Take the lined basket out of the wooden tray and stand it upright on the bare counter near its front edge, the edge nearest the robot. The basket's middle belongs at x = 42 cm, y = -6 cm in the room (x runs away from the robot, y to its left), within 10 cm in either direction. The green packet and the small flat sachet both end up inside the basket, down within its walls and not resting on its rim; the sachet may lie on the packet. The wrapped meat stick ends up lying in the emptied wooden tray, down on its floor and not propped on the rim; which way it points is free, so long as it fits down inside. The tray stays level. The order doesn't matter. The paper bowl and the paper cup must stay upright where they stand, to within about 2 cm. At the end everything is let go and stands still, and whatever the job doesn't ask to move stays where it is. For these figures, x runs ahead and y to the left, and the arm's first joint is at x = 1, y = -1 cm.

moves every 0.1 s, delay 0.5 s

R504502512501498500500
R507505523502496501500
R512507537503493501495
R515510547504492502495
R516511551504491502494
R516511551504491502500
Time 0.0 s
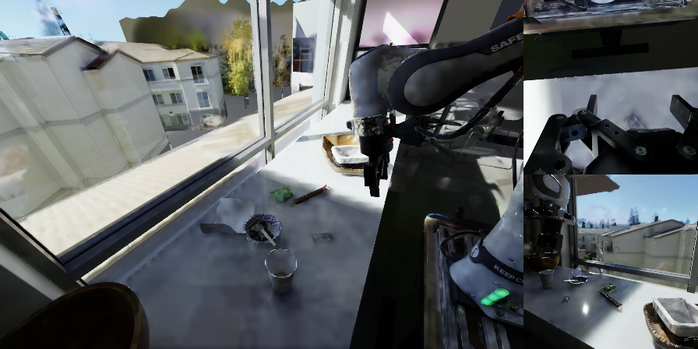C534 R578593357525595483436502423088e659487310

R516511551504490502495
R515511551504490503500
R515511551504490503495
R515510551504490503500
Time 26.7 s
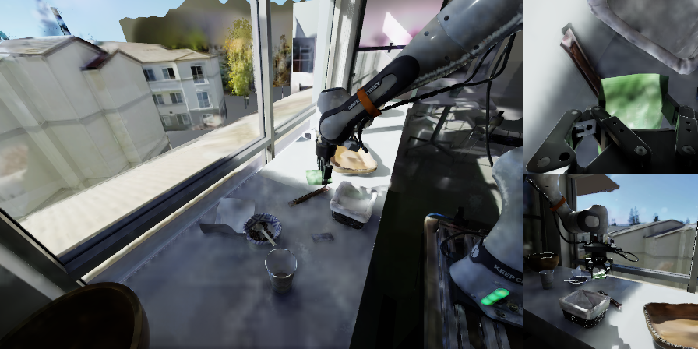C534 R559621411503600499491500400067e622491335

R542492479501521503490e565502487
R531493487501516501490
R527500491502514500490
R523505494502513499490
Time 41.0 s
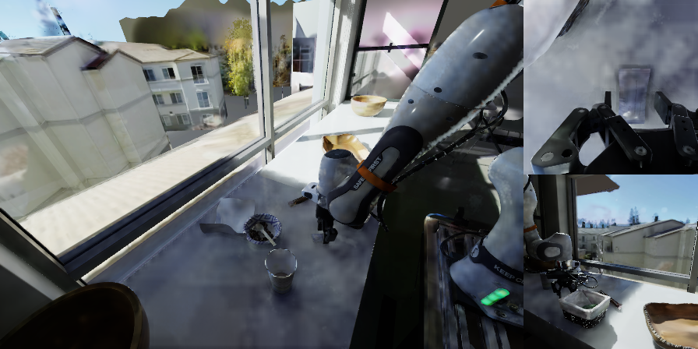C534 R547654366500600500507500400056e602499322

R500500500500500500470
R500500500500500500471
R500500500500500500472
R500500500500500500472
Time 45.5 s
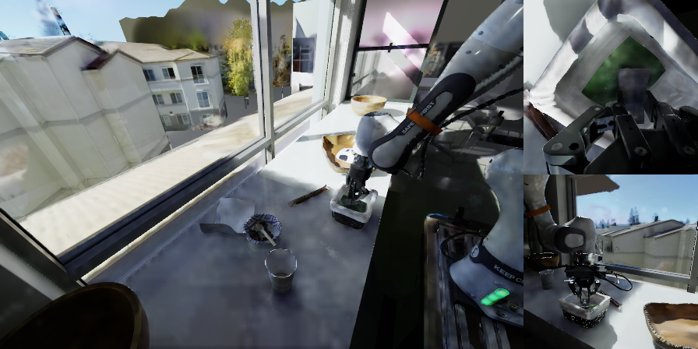C534 R583639396497600497506497400029e635489338

R504501502
R503500502
R503500502
R502500501
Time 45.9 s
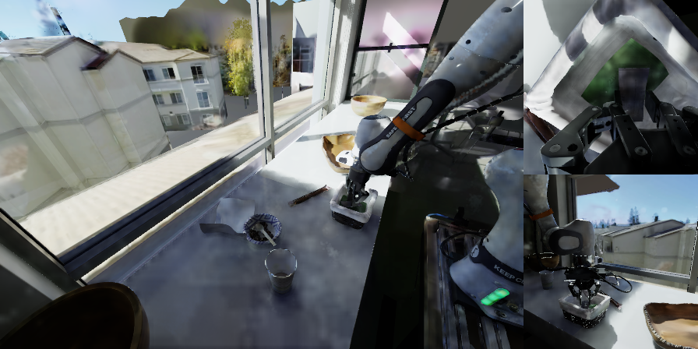C534 R584641397500600499507499400044e627489334

R502500501
hold
hold
hold
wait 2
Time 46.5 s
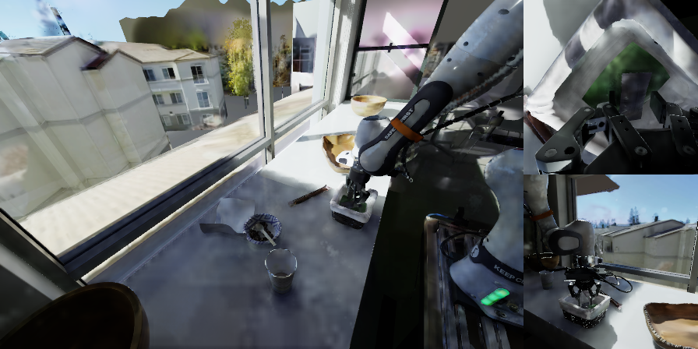C534 R585642397500600499507499400046e626490334

hold
hold
hold
hold
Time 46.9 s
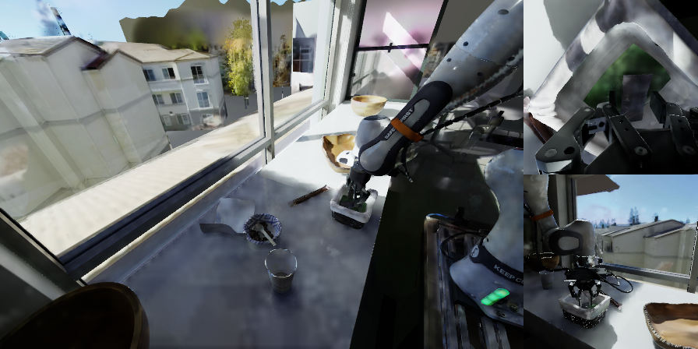C534 R585642398500600500506500400046e626490334

hold
hold
R500487500
R500474500
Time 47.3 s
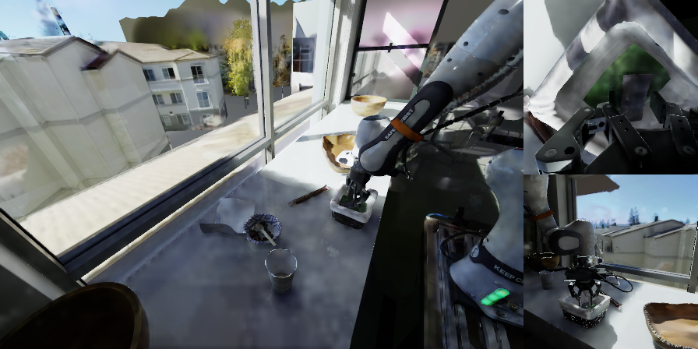C534 R585642398501600500507500400046e626490334

R495458501499497502500e608500533
R489443503497496505500e619502528
R478438515496494508500e597503522
R470440524496493509500
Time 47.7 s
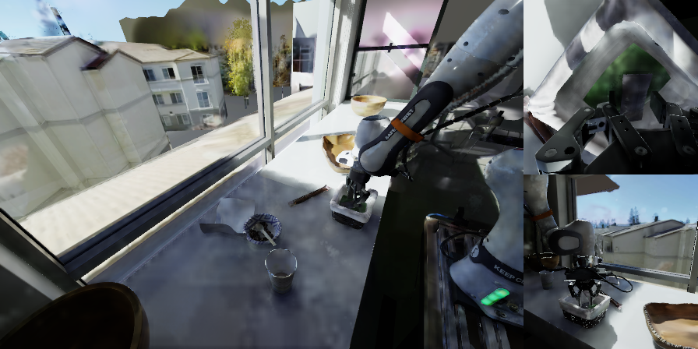C534 R586642398502600501507501400046e629489335

R468455528497491506500
R468471528498488502500
R467485528498487499500
R468491528499487498500
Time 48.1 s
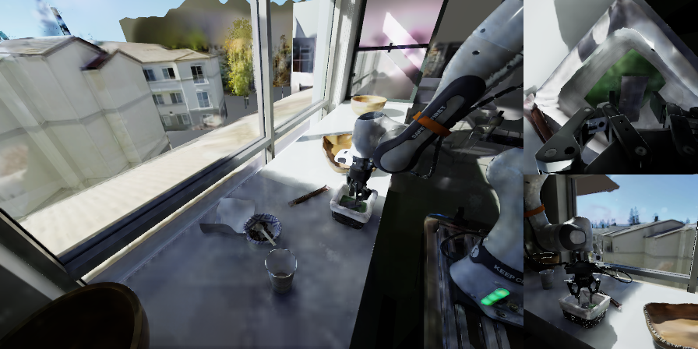C534 R585634399506600503513502401046e642489340

R477494525500490496500
R476493530502490495500e389506447
R471492532501489497500e389513448
R466496533499488499500e385521452
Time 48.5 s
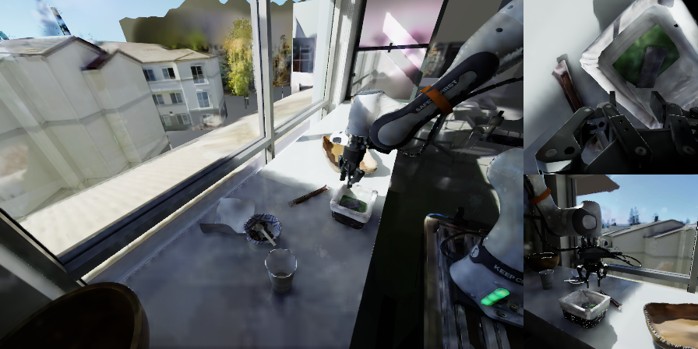C534 R575623407497600500520501402046e649490343

R460499538498486500500e380528456
R463499534498487500500e384527455
R460505534497486500500e379532457
R460511532497486500500e377536458
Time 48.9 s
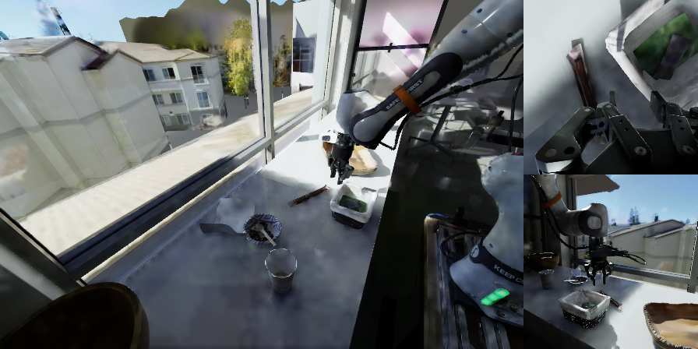C534 R569624414500600502528502404046e637490344

R462516530496487500500e376539459
R468518524496489500500e381538455
R476518517495492500500e387535449
R485515513496494500500e393532442
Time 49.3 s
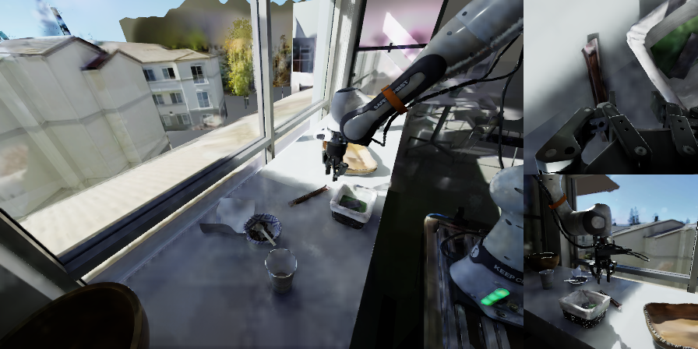C534 R565623419500600503533503406046e631492346

R491510512497495500500e397529435
R493507510497496501500e398526431
R493506510498496501500e398526428
R493506509498496501500e398526427
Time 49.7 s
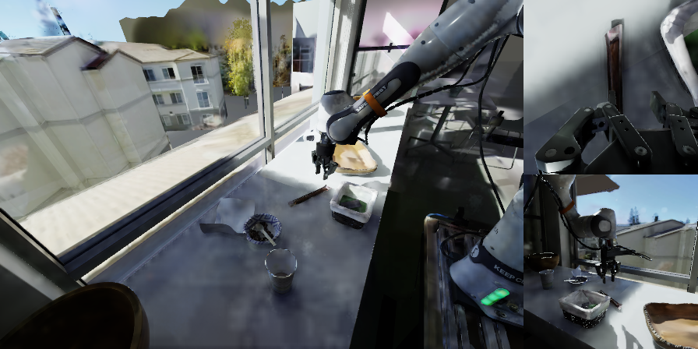C534 R557628425501600503543502410046e625496352

R493506509499496501500e397526426
R493504509499497501500e398525424
R493501509500497501500e398524423
R493499510e399523421
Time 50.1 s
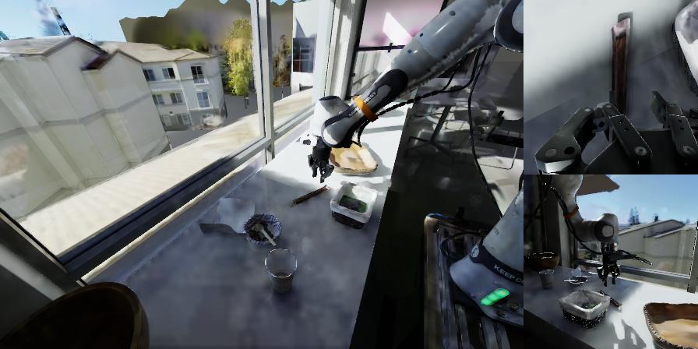C534 R556631426501600501546500411046e623498356

R494498509e400522421
R494498509e400522420
R494498509e400522420
R495499508e400522420
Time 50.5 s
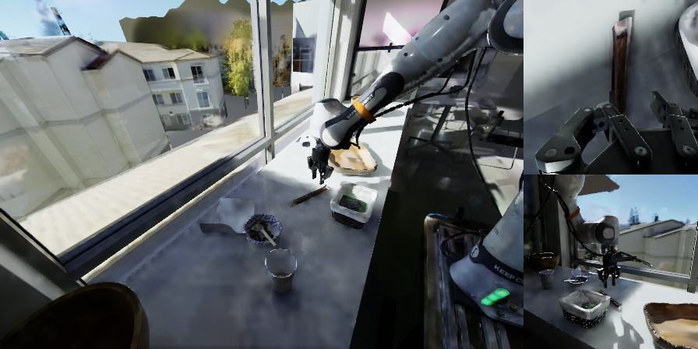C534 R556633426501600500547499412046e622499357

R497500506e400521419
R499501503e401520418
Re402519417
Re402518416
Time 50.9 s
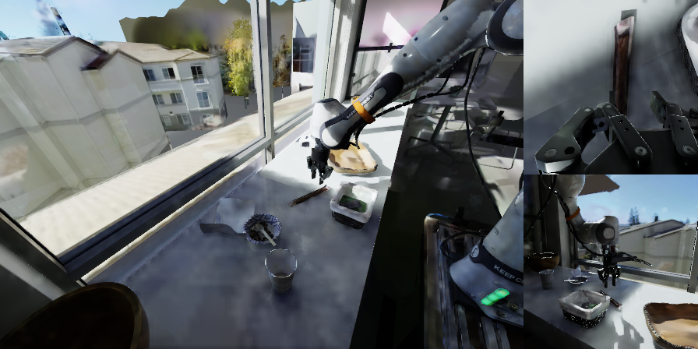C534 R555633427501600500548500412046e622500358

R502499500e402518415
R503499500e403518415
R503499500e403517415
R503499500e403518415
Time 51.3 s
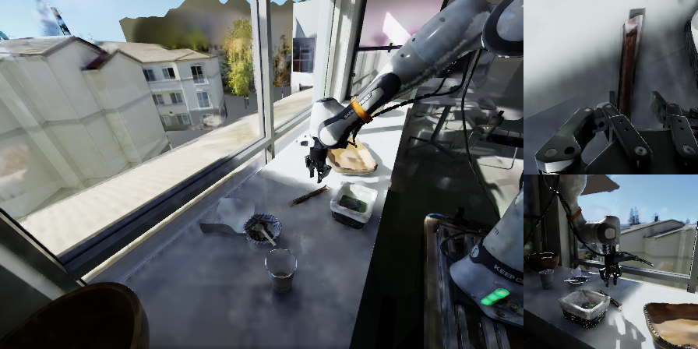C534 R553633429500600501549500413046e621500358

R502499499e403517415
R502499499e403517415
R502499499e403517415
R496504495
R490510490499502500500
R488522489
R488533489500504500500e498516523
R491529494500504500500e502515525
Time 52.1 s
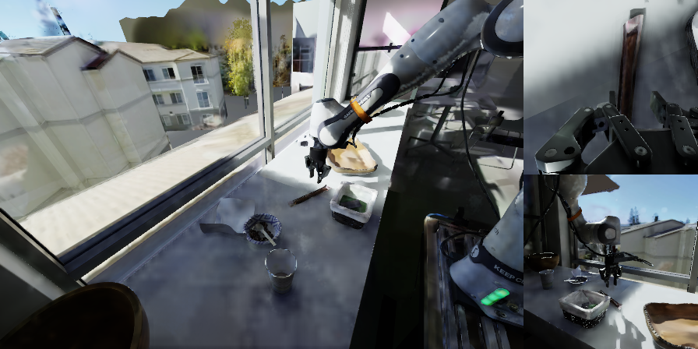C534 R553633429500600500549500413046e621500359

R490531497501503501500
R486527496
R482524495
R480516494e507515522
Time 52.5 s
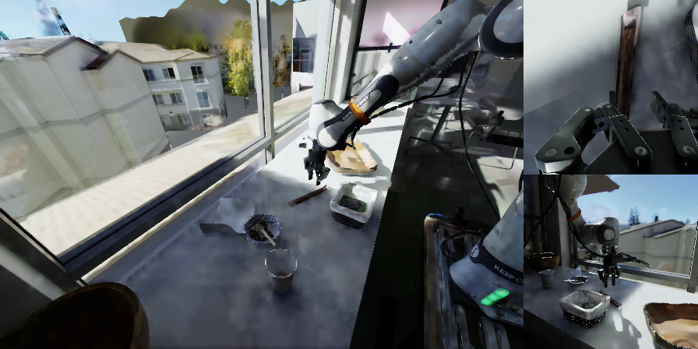C534 R552636426501600499548498412046e620502360

R480514495e510515523
R480512496502500503500
R482511497501500503500
R480511496501500503500
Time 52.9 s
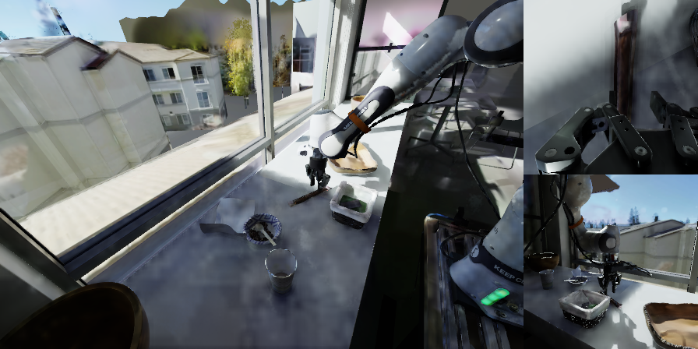C534 R554645426502600498545497411046e621505366

R479508495502499503500e510513518
R479508494502499503500e511513519
R480508494502499504500
R482508495501499503500
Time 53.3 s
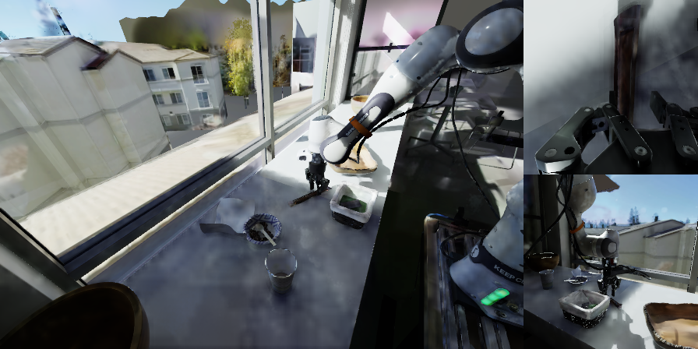C534 R555650426503600498544497410046e622508370

R480504495501499503500
R478501495501499504500e505508509
R479498494501499504500e505506507
R480497494502499503500
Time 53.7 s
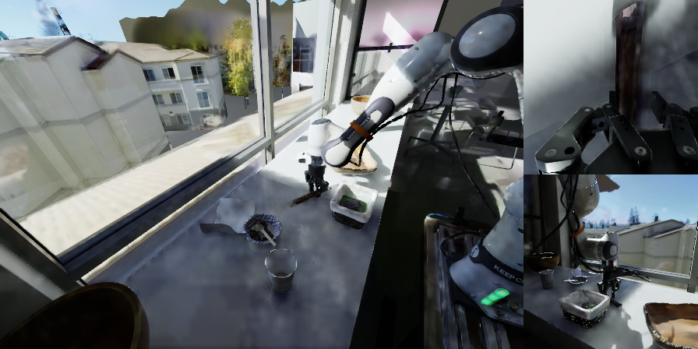C534 R554653426503600499544497410046e623511373

R482497494502499503500
R481497494502498503500
R483498494501498503500
R489499497
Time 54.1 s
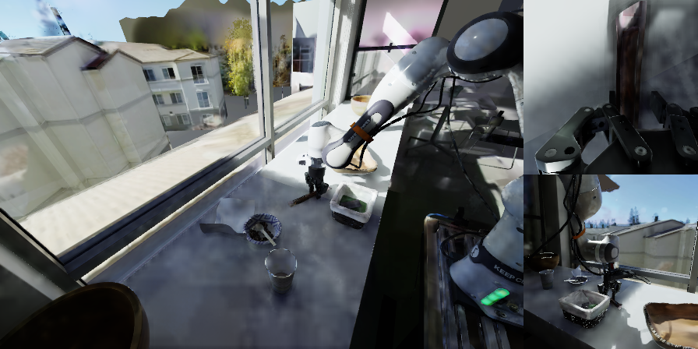C534 R554655426503600498544497410046e624512375

R495500499
hold
hold
hold
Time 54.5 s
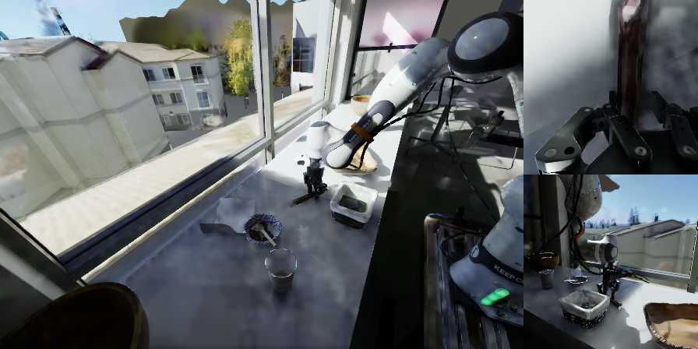C534 R551654425502600499545499411046e625513376

hold
hold
hold
R500500500500500500460
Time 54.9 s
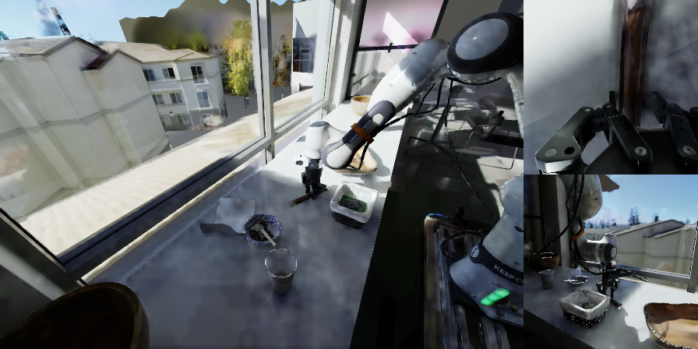C534 R549654425500600500545500411046e625513377

R501500500500500500460
R501500500500500500460
R501500500500500500467
R501500500500500500476
R501500500500500500486
R501500500500500500486
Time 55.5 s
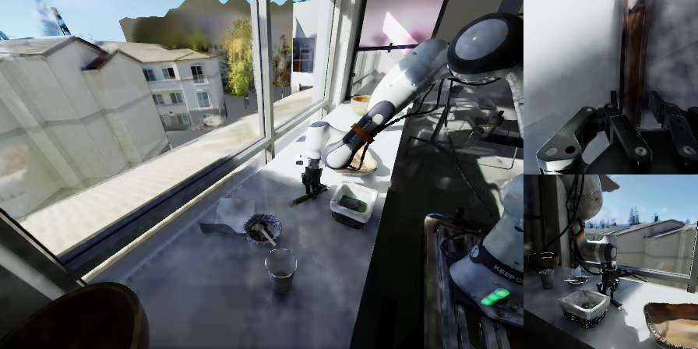C534 R549654425500600500545500411034e625513377

R501500500500500500486
hold
hold
hold
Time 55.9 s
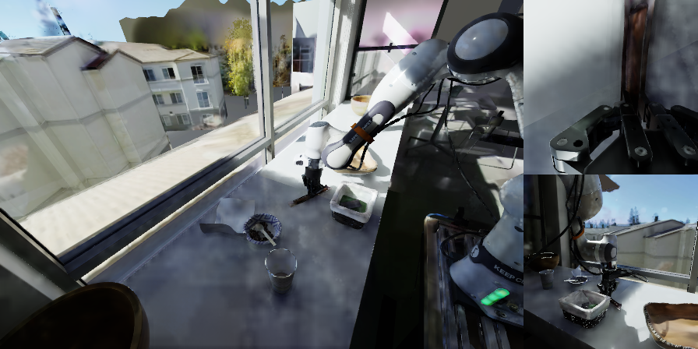C534 R549654425500600500545500411014e626513376

hold
R501489500500502500490
R501478500500503500490
R505463504500511500490
R509450507500518499490
R517448511499521498490e517473477
R523451512499522497490e517475477
R527458514499522497490
R530464516498522497490
R531469517497523497490
R530471519497523498490
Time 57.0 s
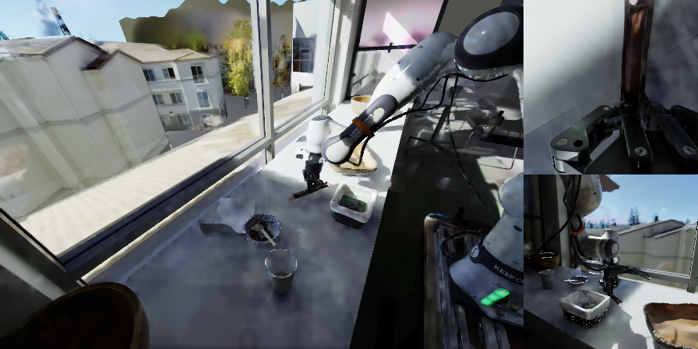C534 R549645429498600501534501406014e628510374

R530472522497523498490
R530474523497524498490
R531476525497524498490
R531478525497524498490e511498499
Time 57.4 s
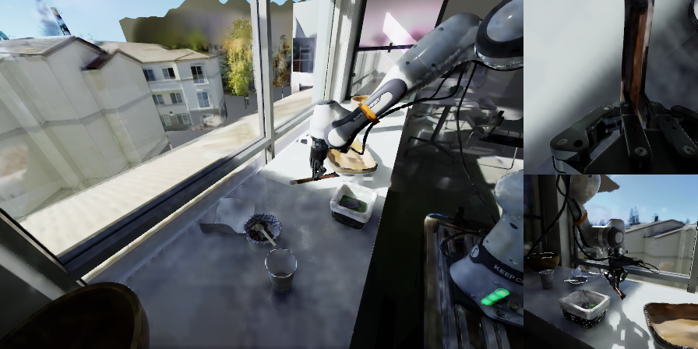C534 R557635437498600502513502401014e632505370

R530479526497524498490e511499501
R530480526497524498490
R528481526497523499490
R526483526497523499490
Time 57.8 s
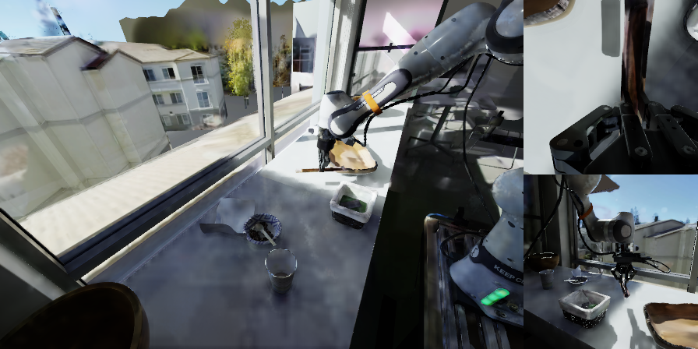C534 R566629446498600502490501401014e636503368

R526484527496523499490
R526485528496524500490e511509512
R525486529496524500490e512511514
R524487530496524501490
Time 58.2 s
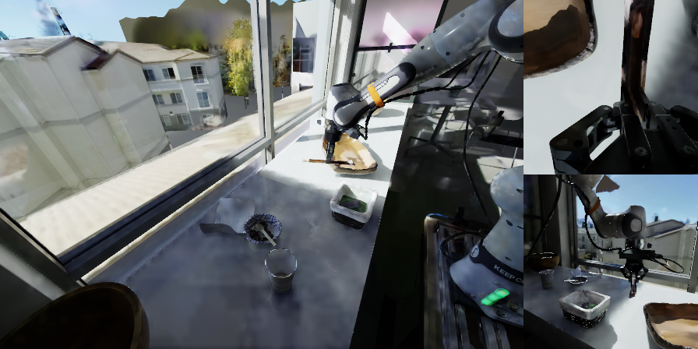C534 R576624456499600503467502406014e639503369

R524488531496523501490
R523488531496523500490
R523489531496523500490
R523489532496523500490e511519520
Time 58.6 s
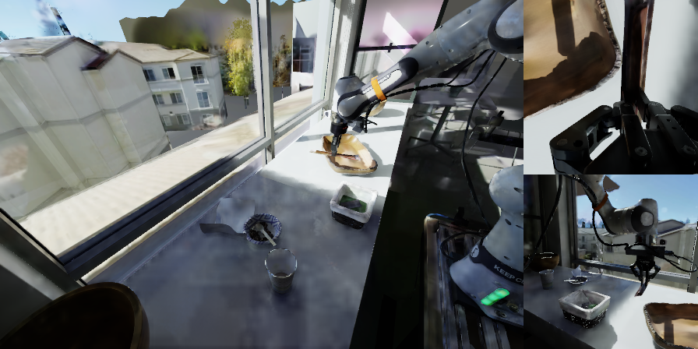C534 R586620465500600503446503416014e641504370

R523490532496523501490e512521522
R524491533496523501490
R525493535497523500490
R525495535497523500490
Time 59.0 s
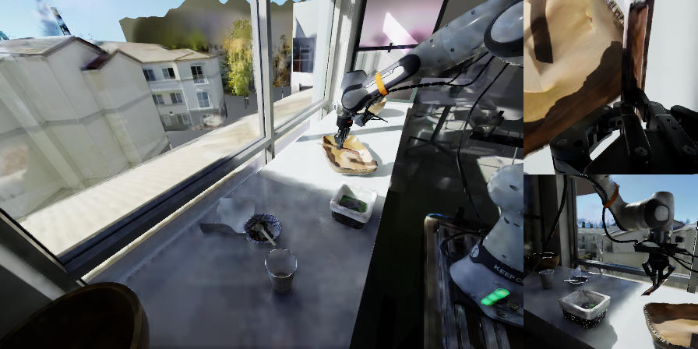C534 R596616476500600503428502430014e645506373

R526499536497522499490e510531526
R526503535497522499490e510535528
R525510535497523500490
R522516534497523501490
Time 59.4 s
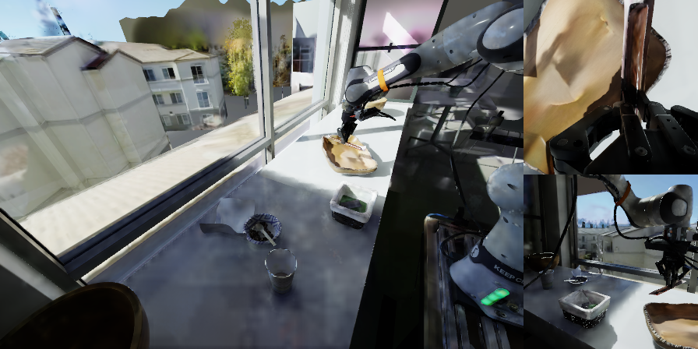C534 R605614485499600502414500449014e648511378

R518524529497523501490
R515531525497523500490
R510537518497523499490e502541523
R504540514497523499490e502539521
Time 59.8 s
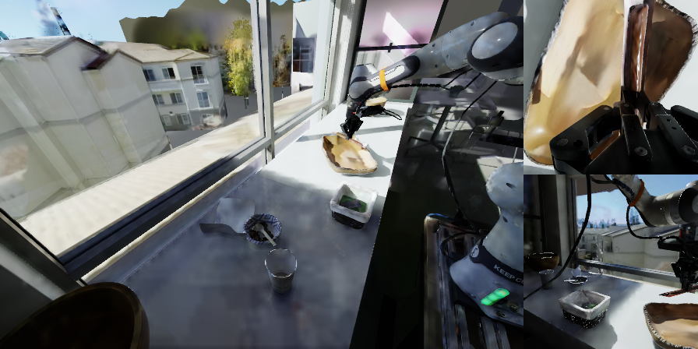C534 R614614496500600502405501470014e651517383

R498542509498517499490
R495541506498511500490
R494528506499505500490
R493523506
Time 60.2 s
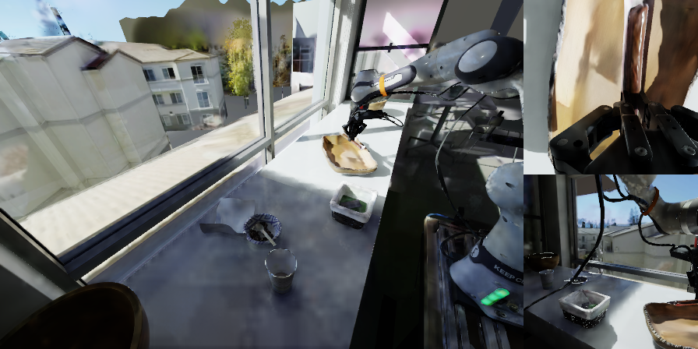C534 R622624503499600501400499492014e653526389

R493519507e503520508
R493517506e503519507
R493513506
R494512505
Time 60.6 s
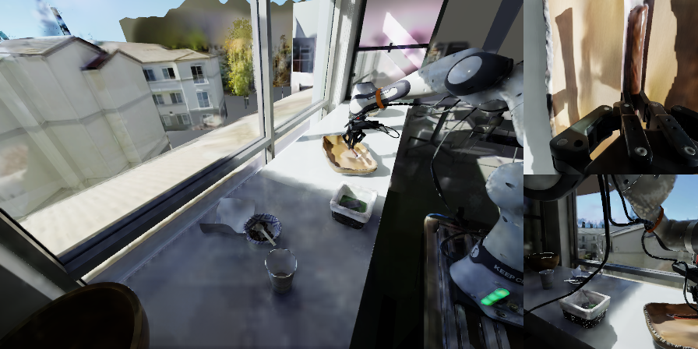C534 R623637503500600499400500506014e654534393

R495509505
R495507505
R495506505
R495504505
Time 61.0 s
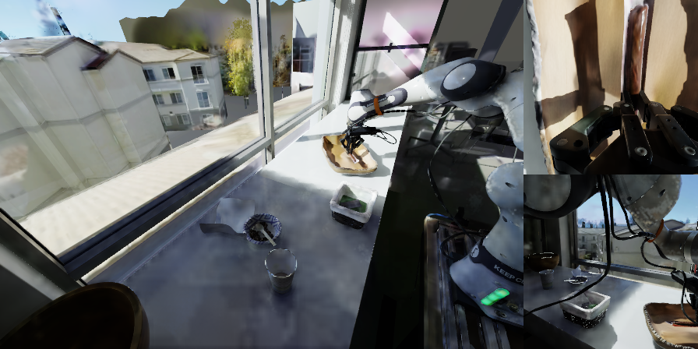C534 R622644504501600499400501506014e654539395

R495504505
R495505504
R495505504
R495503504500501501526
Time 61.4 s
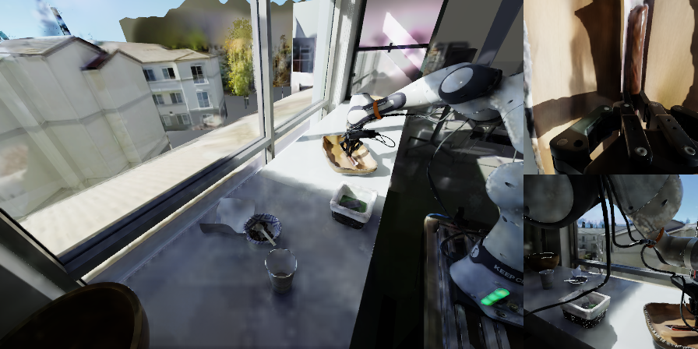C534 R622648504501600499400501506014e655541396

R495503503500501501526
R495503503500501500526
R495501503500501500517
R496499504500501500507
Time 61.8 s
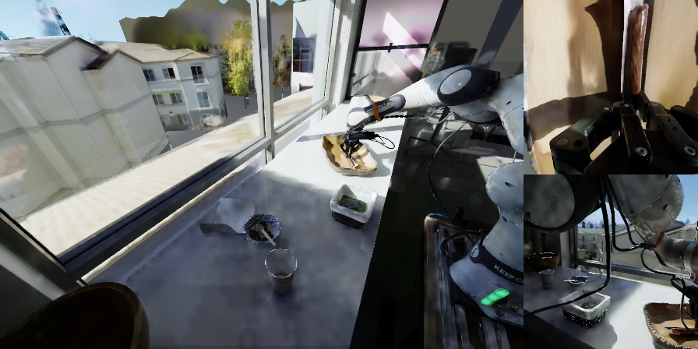C534 R622649504500600499400500506014e655543396

R495498504
R496498503
R496499501
R498500500
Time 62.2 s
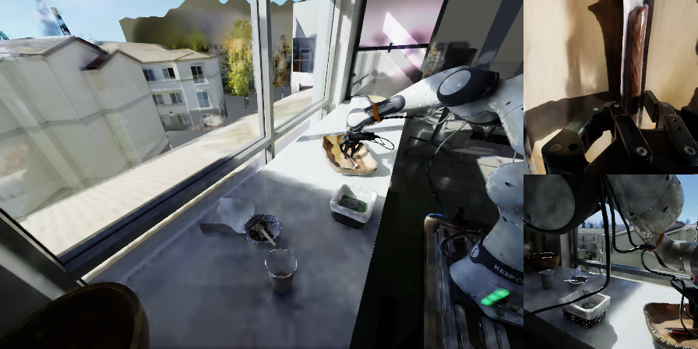C534 R622650504500600499400500507041e655543397

hold
R501499498
R501499498
R501499498
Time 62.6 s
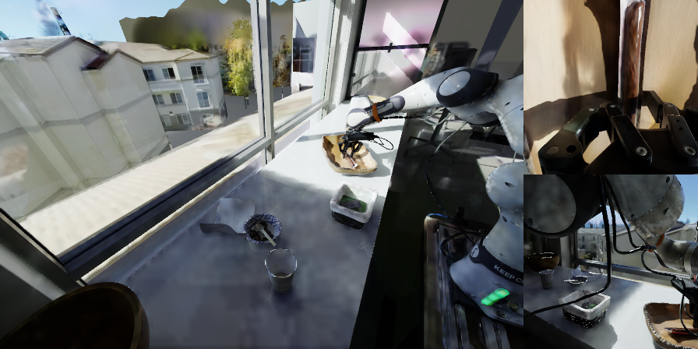C534 R621650505499600500400499507040e655544397

R501499498
hold
hold
R500486499
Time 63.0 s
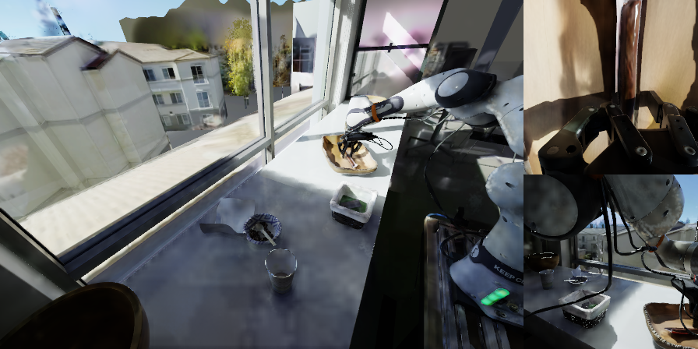C534 R621650505500600499400500508040e654545397

R500474499
R501456496500500500517
R503443493500500500517
R506434478500500500540
R508431464500500500532
R508442453499500500528
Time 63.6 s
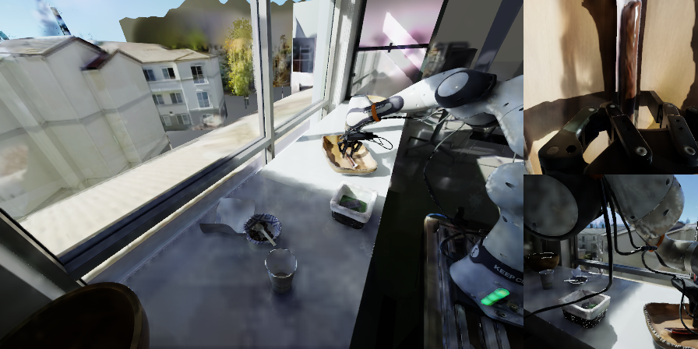C534 R621649506500600499400500508040e654543397

R510454446498500500519e522438461
R509474453497500499510e517454469
R507489463
R505500474
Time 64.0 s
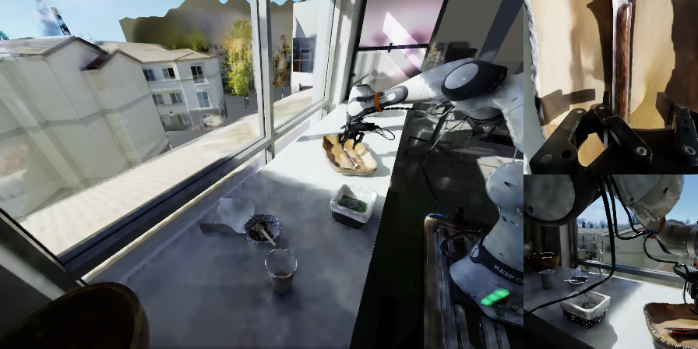C534 R621632506499600501400499507069e656536393

R502503480
R501503484
R501501487
R501499489
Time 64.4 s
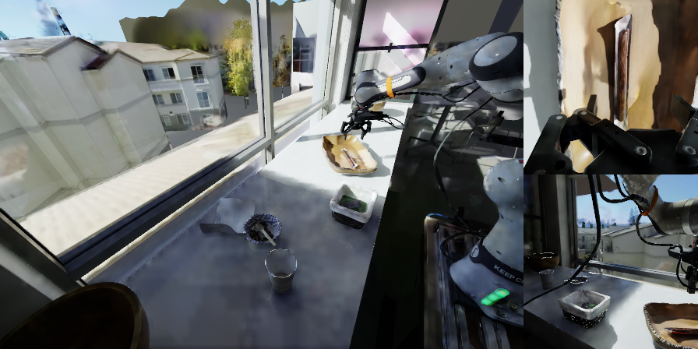C534 R622620498500600501400500507088e660525387

R500499492
R499500495
R498501498
R498502500
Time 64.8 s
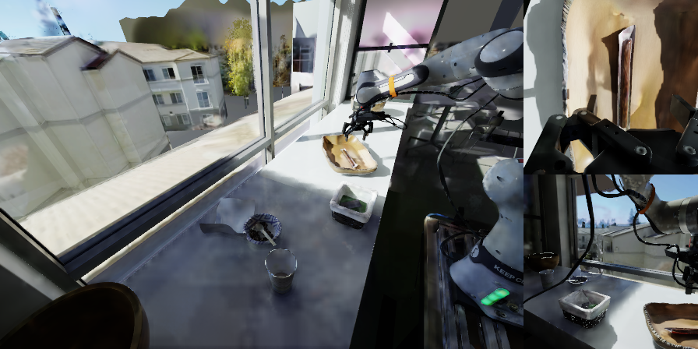C534 R623621495501600499400501507088e661522385

R499502502
R500502503
R500501503
R500501503
